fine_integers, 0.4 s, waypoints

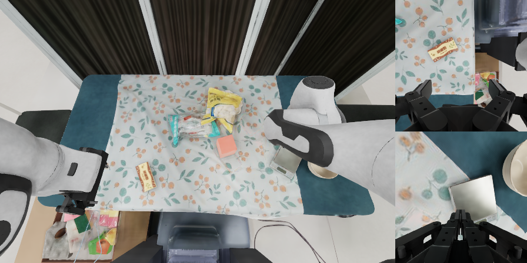R 518 -373 97, -18 -17 -97, -71 -66 25, 2. L 325 247 306, -4 2 -100, -100 4 4, 85. Camera 282 -25 761, 40 3 -92, 2 -100 -2
51817,-37329,9691,26659,-11710,-1470,150,32507,24708,30587,21644,-22583,-600,8494

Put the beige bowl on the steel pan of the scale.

51111,-51136,9488,24397,-16189,-2046,3750,32503,24706,30582,21643,-22583,-602,8496
